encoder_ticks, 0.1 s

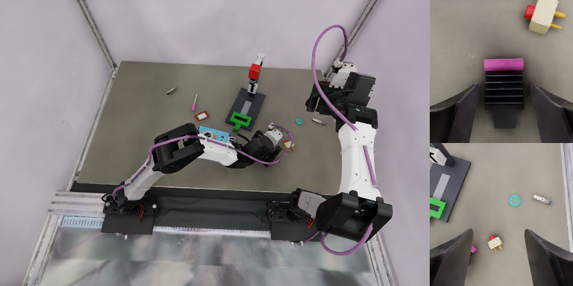R joints -13 62 65 -36 -11 -4, 325 -350 263, 83 0 -56, -3 -100 -5, 65. L joints -69 131 82 15 -22 -13, 257 -213 20, 61 -59 -52, -70 -72 -1, 68. Camera -192 -1 869, 49 1 -87, 4 -100 2
1898,2757,2783,1641,1922,2001,65,1263,3540,2982,2217,1803,1898,68

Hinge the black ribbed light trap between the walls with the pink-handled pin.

1898,2759,2789,1632,1922,2000,54,1262,3514,2994,2180,1801,1900,68
